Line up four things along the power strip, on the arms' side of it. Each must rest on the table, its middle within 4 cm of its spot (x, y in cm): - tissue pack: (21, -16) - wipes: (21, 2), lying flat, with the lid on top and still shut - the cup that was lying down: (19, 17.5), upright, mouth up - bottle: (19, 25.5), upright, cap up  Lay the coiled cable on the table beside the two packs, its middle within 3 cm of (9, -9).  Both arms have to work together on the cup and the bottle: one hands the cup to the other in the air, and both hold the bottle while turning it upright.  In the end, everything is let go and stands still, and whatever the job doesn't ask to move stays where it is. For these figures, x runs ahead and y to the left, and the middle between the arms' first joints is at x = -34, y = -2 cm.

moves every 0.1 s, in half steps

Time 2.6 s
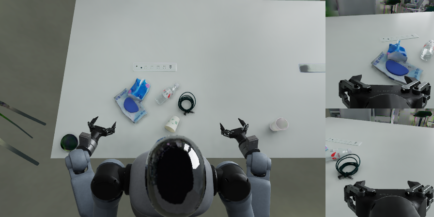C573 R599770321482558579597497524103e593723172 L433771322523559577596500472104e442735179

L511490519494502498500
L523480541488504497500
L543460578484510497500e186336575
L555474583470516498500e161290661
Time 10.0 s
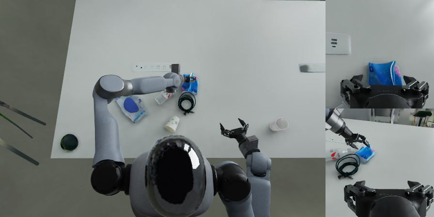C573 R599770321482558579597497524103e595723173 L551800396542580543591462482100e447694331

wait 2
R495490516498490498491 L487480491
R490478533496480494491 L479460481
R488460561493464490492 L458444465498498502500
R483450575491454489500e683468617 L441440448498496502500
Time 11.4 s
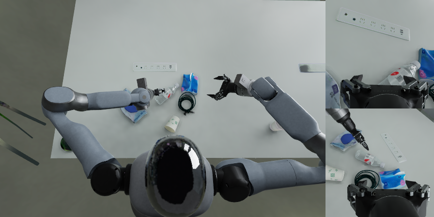C573 R571749360445576535541488590094e652669256 L499791370525586545595469506100e405682312

R385518553495462482500e419382683 L386504433494486506500
R383520553497460482500e402418672 L384506431492486506500
R386538537501454480500 L396504440494486504500e433500416
R389560519501450478500 L407504448496488504500e443502417
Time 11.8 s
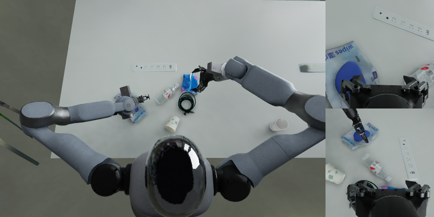C573 R543755369449585515505486599094e631650293 L473791358515588544595474518100e390680294

R400580496501448478500 L429504454496490504500
R407588488505448478500 L442502463496492502500
R415594481505448478500 L471500480
R410592477503448478500 L492502493
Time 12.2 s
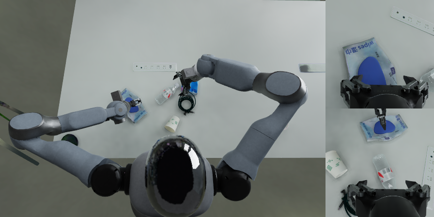C573 R524772366461592500465485593094e608651315 L463792352512590543594476524100e384680285

R419586481503452478500 L504500498
R423580483503454480500e392550561
R439562490503464486500e422550543
R453546493501476490500
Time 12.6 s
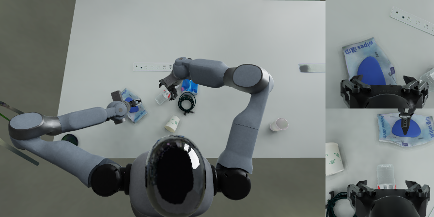C573 R511787362474596492438490578094e589659326 L463792352512589543594476523100e384680285

R480522499502488494500
R492508500
R502500504
hold
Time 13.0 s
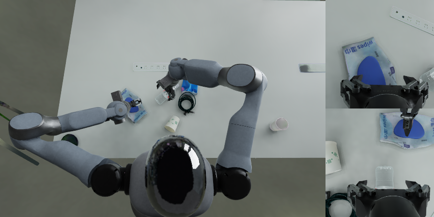C573 R509789362476597492435491576094e584661328 L463792352512589543594476523100e384680285

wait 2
R498524498500496500500 L501500490496492504500
R494546494500490500500 L501500480494484506500
R489560491498492500500 L504498464493474508500
R486558493e501564510 L499500450489466513500
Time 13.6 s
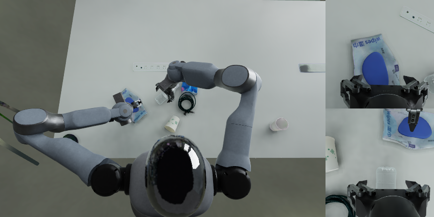C573 R507797361477597490432491572094e582666329 L462792347500592540591483539100e387680291

R488548497e510560507 L505500446487466513500
R488536493 L505500450489468513500
R492516500500500500460 L504500462491474511500
R496504502502500500460 L504500470492482506500e517524521
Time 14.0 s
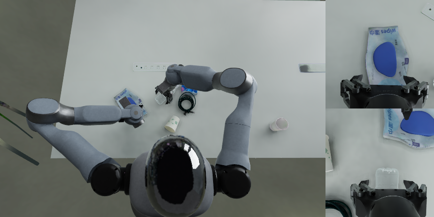C573 R506803360477597490432491573076e583674330 L463792338485594531581494558100e394682300

R498500502502500500460e518518497 L501500486496490502500e502524502
R498500498500500500460e522524497 L500502494
R496500494498502502460
R496500496498500502460
